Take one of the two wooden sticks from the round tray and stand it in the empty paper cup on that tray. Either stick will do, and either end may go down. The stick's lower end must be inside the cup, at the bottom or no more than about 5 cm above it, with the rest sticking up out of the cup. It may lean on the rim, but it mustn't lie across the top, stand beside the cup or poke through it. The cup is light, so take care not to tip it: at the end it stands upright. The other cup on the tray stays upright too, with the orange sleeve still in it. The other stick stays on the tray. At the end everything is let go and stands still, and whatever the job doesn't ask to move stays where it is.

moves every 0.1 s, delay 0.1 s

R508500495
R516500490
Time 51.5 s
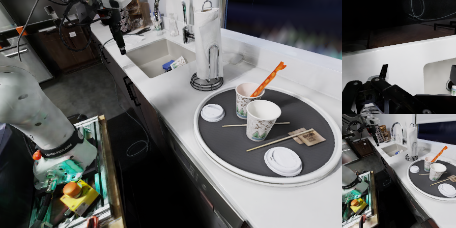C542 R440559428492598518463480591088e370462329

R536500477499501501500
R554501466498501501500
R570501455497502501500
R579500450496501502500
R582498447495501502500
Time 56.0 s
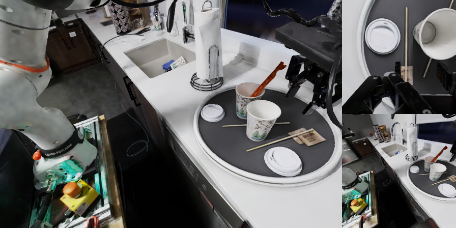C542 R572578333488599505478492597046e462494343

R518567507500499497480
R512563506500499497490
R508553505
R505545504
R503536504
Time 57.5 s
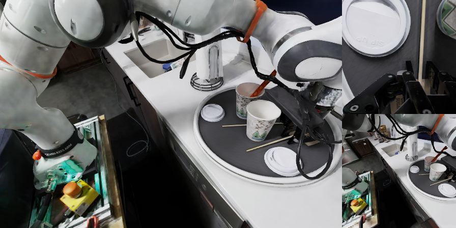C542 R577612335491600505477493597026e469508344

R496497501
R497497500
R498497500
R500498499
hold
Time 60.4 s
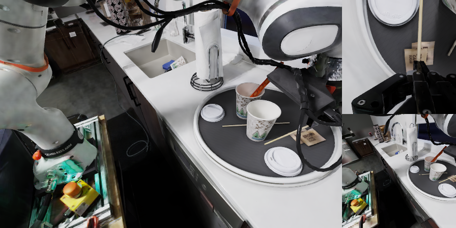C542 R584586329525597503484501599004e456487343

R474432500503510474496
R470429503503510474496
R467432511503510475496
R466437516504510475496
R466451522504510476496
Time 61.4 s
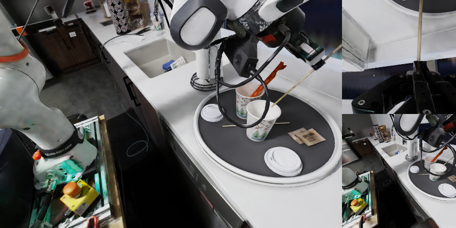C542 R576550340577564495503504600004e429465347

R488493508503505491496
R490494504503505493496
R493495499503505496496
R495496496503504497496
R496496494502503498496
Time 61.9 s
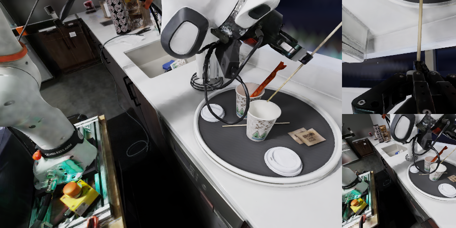C542 R574549344582558494506503600004e428465350

R497497493502503499496
R497498493502503499496
R497498493502503499496
R497498495502503500496
R497498497
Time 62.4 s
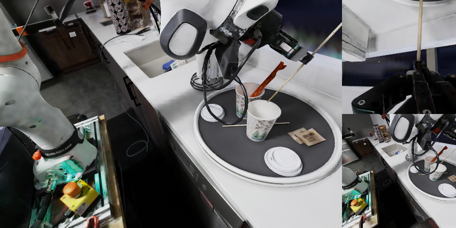C542 R573549342582557492508502600004e427465351

R498498501
R498499502
R498499501
hold
hold
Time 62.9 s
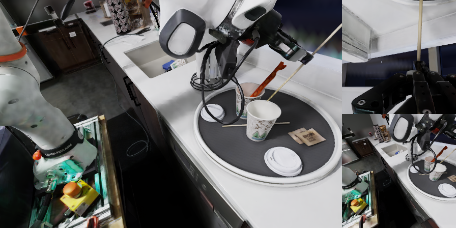C542 R573548342582557492509501600004e427465351

hold
hold
hold
hold
hold
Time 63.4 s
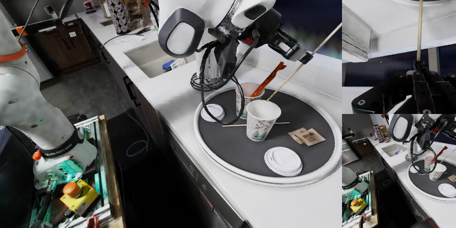C542 R572548342582557492509501600004e427465351

hold
R500506500500500499496
R498512500
R495527500500501497496
R494539499500501494496
R493551498500502493496
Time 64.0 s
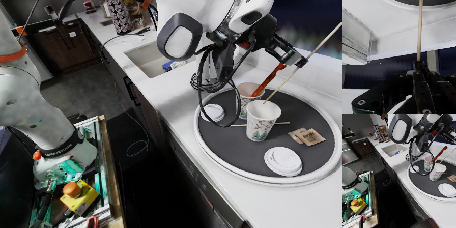C542 R570552343582557492508502600004e429466351

R493560498501502493496
R495558499501502493496
R498553501502502493496
R500544502502501494496
R501537502503500494496
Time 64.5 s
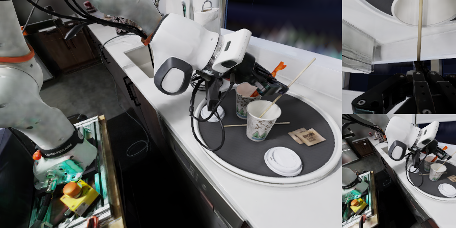C542 R566571342585552489511503599004e439472353

R503527502503500495496
R503520501503500496496
R504513502503500497496
R505508503503499497496
R506505503503499497496
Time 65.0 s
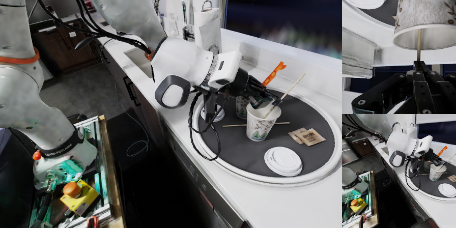C542 R564577341586550488512503599004e444477355

R506504502503499497496
R506505502503499497496
R506505502503499497496
R505506502503500498496
R505505501
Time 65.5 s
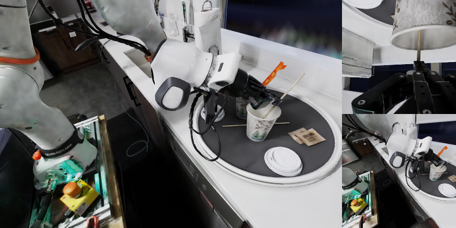C542 R565578342587549489512501599004e446477355

R505502501
R503499502
R502498501
hold
hold
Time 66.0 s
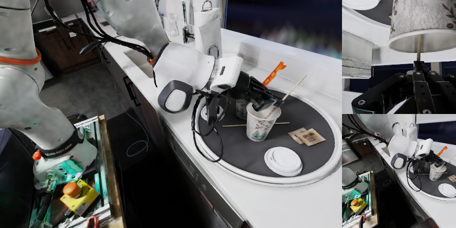C542 R566579342587548490512499599004e447479355

R498500500
R498500500
R498500500
R498500500
R498500500
R498500500
R498500500
R498500500499500501525
R498500500499500501525
R498500500499500501524
R498500500499500501514
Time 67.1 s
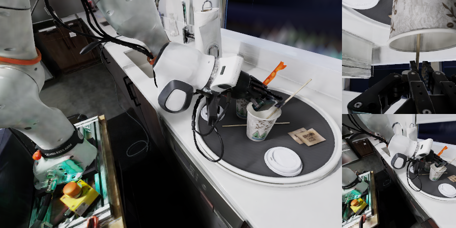C542 R566579342587548490512499599023e447478355

R492495500499500501505
R486489501
R474474502
R463459503
R459451503500500500540
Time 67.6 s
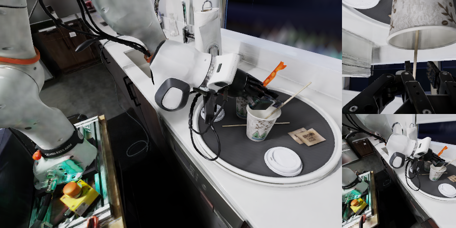C542 R563575343587547490511500599029e442475354

R458448503500500501540
R465458501501500502540
R472467500501500502540
R481480499500500502538
R488490497500500501529
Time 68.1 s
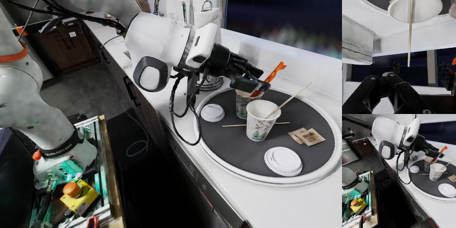C542 R552560344588547491511499599068e428465350

R494497497499500501520
R497499497499501501511
R499499498
R500498498
R501497499
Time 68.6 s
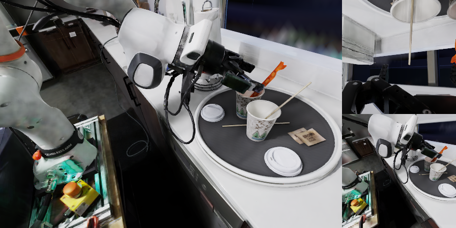C542 R550560344587548490511500599088e424464349

R501497499
R502497499
R502498500
hold
hold
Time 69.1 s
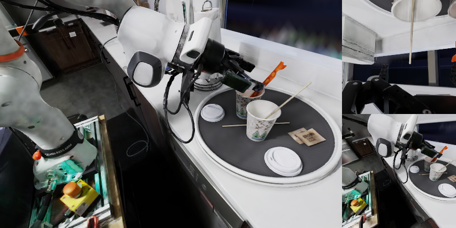C542 R550559344587548490512500599088e424463349

hold
hold
hold
hold
hold
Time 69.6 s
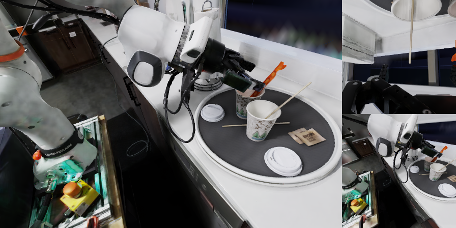C542 R551558344587548490512500599088e424463349

hold
hold
hold
hold
hold
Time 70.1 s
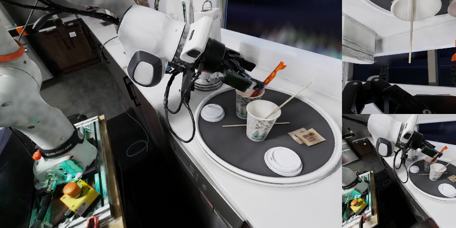C542 R551558344587548490512500599088e424463349

hold
hold
